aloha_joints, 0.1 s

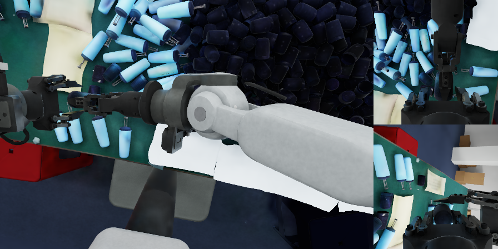R joints 35 64 -103 105 -22 12 17, 320 194 223, -13 90 -41, -15 39 91, 36. L joints 93 59 -38 -130 -83 21 13, 323 196 217, 11 -17 -98, -98 -20 -8, 53. Camera 370 -25 721, -11 -3 -99, 20 -98 1
[1.617, 1.024, -0.671, -2.267, -1.442, 0.371, 0.220, 0.59, 0.607, 1.118, -1.803, 1.836, -0.387, 0.207, 0.305, 0.41]

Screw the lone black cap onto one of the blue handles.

[1.628, 1.015, -0.638, -2.269, -1.470, 0.358, 0.194, 0.60, 0.654, 1.045, -1.833, 1.862, -0.515, 0.222, 0.356, 0.00]
